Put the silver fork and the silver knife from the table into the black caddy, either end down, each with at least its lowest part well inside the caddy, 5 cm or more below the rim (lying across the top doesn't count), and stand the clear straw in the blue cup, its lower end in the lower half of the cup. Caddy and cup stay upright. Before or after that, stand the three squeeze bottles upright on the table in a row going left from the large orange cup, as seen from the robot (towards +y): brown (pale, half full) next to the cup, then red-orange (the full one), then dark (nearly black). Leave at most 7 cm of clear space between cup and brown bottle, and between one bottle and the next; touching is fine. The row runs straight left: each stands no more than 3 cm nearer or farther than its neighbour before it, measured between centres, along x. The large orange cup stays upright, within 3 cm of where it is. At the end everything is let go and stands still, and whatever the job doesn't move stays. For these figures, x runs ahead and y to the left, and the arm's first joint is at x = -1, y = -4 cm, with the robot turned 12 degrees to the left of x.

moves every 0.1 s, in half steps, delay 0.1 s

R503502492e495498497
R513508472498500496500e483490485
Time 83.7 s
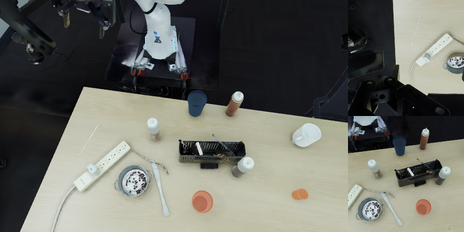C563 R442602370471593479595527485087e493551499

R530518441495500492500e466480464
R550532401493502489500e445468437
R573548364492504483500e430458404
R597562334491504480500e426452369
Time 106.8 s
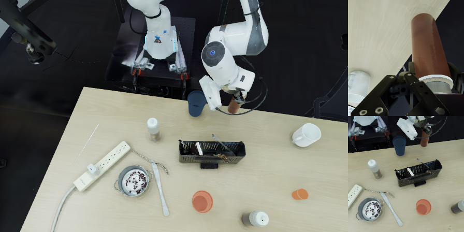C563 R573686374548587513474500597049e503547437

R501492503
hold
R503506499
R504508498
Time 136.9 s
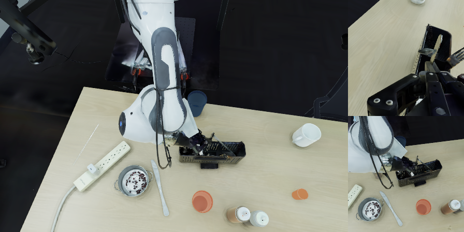C563 R538686324582557507522480405002e489564405

hold
hold
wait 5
R501498503500500500540
R501498503500500500540
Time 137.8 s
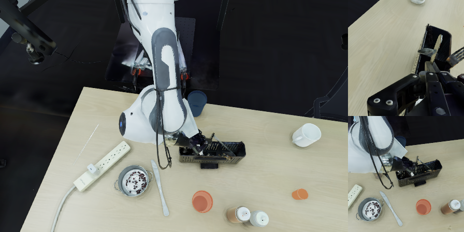C563 R538686324582557507522480405003e489564405

R501498503500500500537
R501498503500500500528
R501498503500500500519
R501498503500500500510
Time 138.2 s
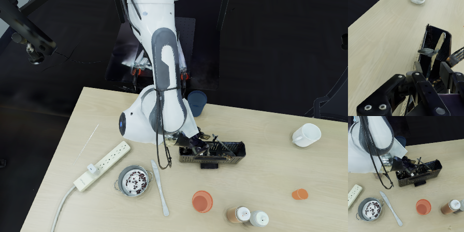C563 R538686324582557507522480405036e489564405

hold
hold
hold
hold
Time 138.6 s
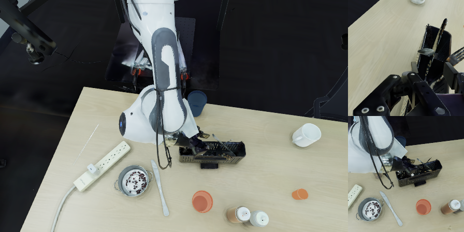C563 R538686324582557507522480405042e489564405

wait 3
R478474501
R456450499
R432428500499498509500
R411416506498498518500
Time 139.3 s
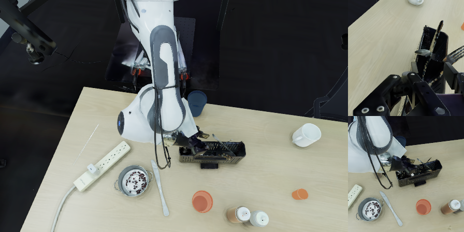C563 R537683323582557506522479405042e488562406

R407430520498496534500
R412446535496494545500
R419464543495494553540
R424478547492496559540
